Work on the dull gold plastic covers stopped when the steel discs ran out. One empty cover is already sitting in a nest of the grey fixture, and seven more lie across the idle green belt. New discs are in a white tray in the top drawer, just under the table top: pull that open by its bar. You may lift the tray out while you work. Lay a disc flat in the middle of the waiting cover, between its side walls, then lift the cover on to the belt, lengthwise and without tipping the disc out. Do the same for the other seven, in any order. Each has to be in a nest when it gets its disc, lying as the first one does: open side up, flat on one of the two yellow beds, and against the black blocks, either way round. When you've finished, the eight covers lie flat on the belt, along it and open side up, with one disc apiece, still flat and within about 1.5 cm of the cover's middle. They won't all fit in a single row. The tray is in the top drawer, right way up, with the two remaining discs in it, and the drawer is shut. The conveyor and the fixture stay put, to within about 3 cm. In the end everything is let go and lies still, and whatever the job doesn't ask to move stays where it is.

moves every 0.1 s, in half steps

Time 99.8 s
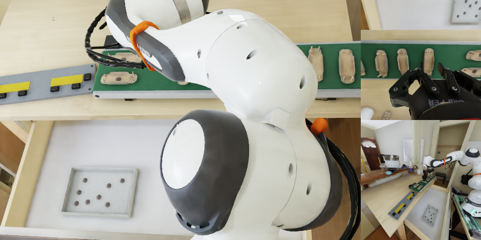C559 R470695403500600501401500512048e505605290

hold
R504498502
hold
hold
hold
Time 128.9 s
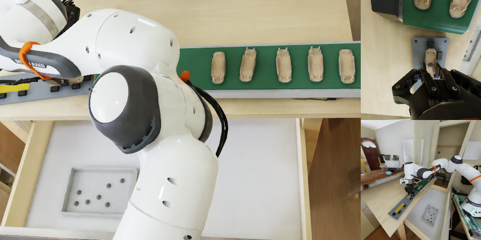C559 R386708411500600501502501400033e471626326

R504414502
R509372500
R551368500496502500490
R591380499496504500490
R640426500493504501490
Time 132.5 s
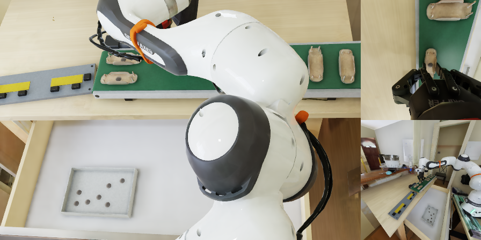C559 R459700414500600500489500401033e506621304

hold
hold
hold
hold
R503498499500500500515
R503498499500500500515
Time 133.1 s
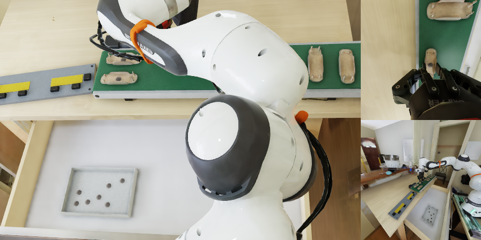C559 R459701414500600500489500401037e506621304

R503498499500500500515
R501500498500500500507
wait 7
R501482498
R501464498
R507440495500508500500
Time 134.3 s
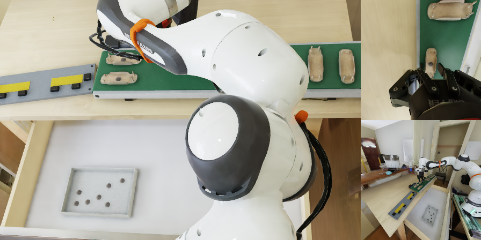C559 R459699414499600501489501401048e506621303

R516422490498518499500
R540426477496552498500
R558438466496582500500
R574458456496606500500
R582474449494616499500
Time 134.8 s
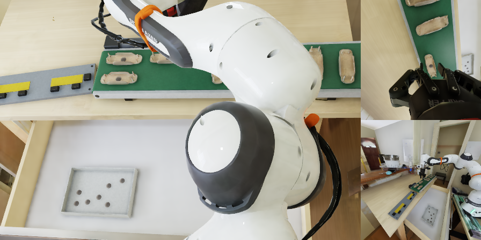C559 R468689413499600502453501412048e507616298

R581488446496622498500
R577496446496624498500
R574502447496624498500
R575508450497626496500
R568516455497614496500
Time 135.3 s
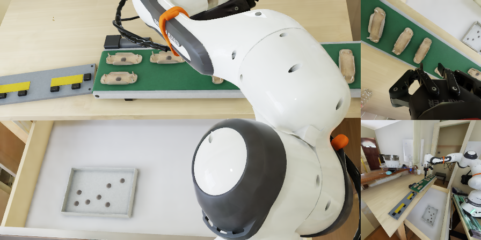C559 R485689406498600500405498468048e511611289

R560524458497602496500
R536530466499572497500
R517532473499548497500
R501522479499528497500
R494512484499518497500
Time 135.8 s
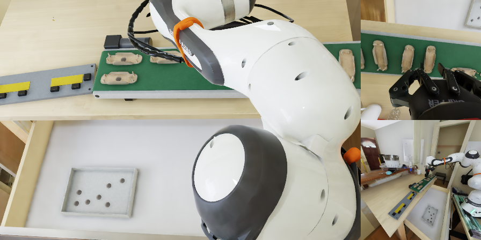C559 R492695403498600501400498503048e511609285

R495502487499512497500
R497498488500510496500
R497496488499510497500
R497498488499508497500
R497498488499506497500
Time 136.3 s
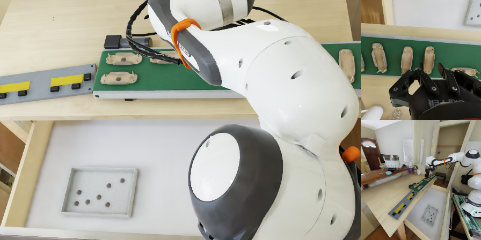C559 R491695402499600501400499506048e511608285

R500498491
R501498494
hold
hold
hold
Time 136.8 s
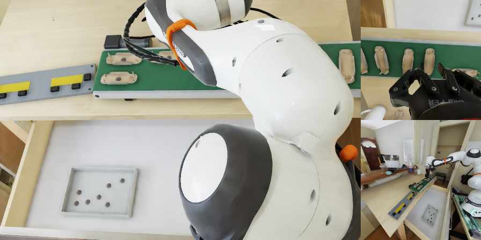C559 R491694401500600500400500508048e509605284

R496502503
R496502503
R496500503
R496500503
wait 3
R498514504499502502500
R498526504
R498538504
R498544504
R497534505
R499522506
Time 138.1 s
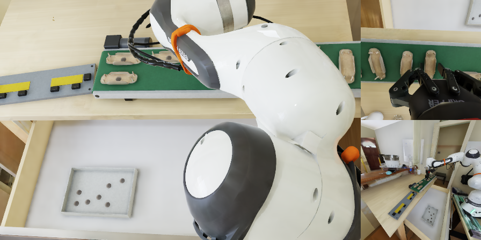C559 R491700400498600499400499508048e510607285

R500510509
R501506507
R501506507
R503506508
R503506508502502496468
R502504505501502498468
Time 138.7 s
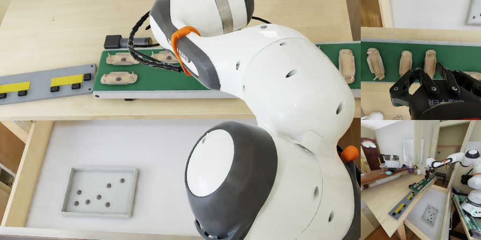C559 R491700401499600500400499509040e510608285

R503504504501500498471
R503502504500500500481
R502502501500500500483
R502500501500500500483
R502500501500500500484
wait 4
R502482501
R502464501
R493432501500498500490
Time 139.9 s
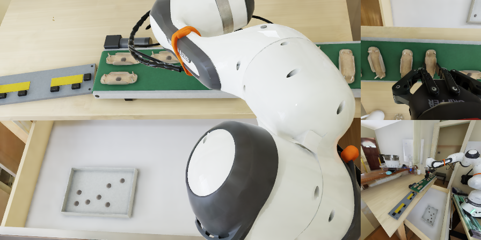C559 R491699402500600501400500509032e510608286

R486404498499494502490
R441406494496472500490
R400420492494452499490
R358448492494432499490
R330470494492420498490
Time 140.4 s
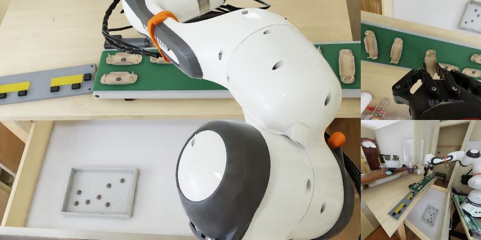C559 R477687406499600504401500488032e507606288

R317486494492412498490
R314494495492410498490
R317496497495408497490
R325494500495408497490
R328492506496408498490
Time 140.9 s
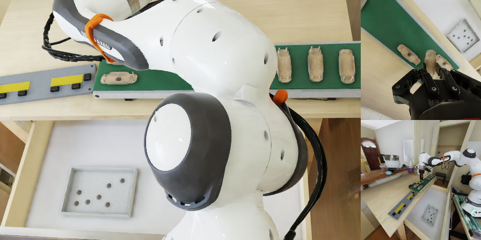C559 R439688407500600502422501438032e497608301

R330490512496408498490
R331492514496408498490
R332494517495408497490
R332496517495408497490
R333498520495408497490
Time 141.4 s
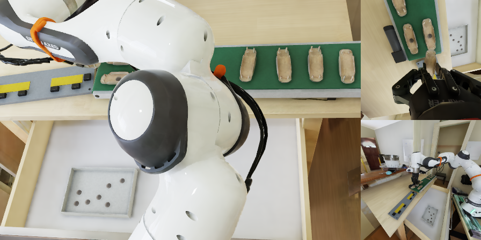C559 R404688409499600503468502405032e482614316

R358518518495420497490
R383538517494434499490
R433562515494456499490
R472578511494472499490
R500568509495484502490
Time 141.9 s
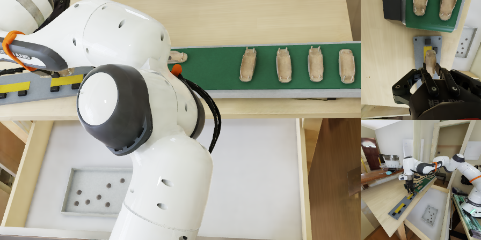C559 R385700411501600501498501400032e468622325

R506550510496490503490
R503518508500492504490
R499496506501492503490
R497482505501492503490
R499478506501492503490
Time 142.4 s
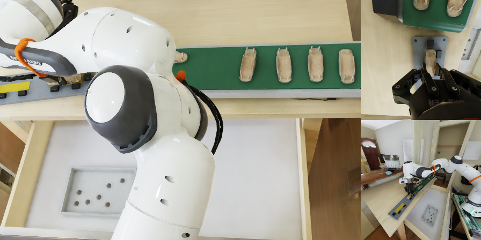C559 R386707411501600499499499400032e469627327

R499478506501492503490
R498478504501492503490
R499480502501494503490
R498486499
R502490496
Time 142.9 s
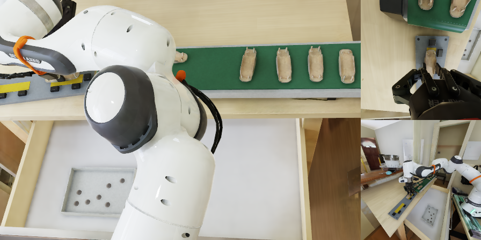C559 R385705412500600500502500400032e469626326

R504494495
R504496495
R504498495
R504500495
R502502496
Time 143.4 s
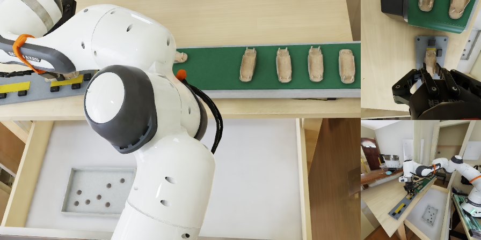C559 R385704412499600500502500400032e469626326

R502502496
R502504496
R502504496
R502504496
hold
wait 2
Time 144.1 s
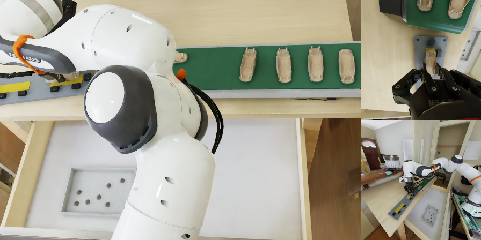C559 R386704411500600499503499400032e469626326

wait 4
R500512500
R502526501
R502530501
R502532501
R504518497
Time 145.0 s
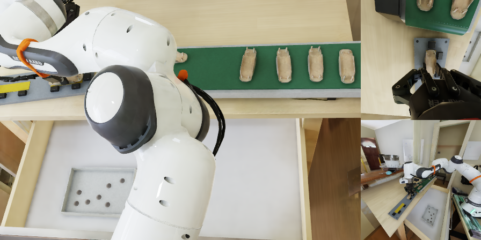C559 R387708411500600499503499400032e470626326

R504506495
R503504495
R503504495
R500504496
R500504496
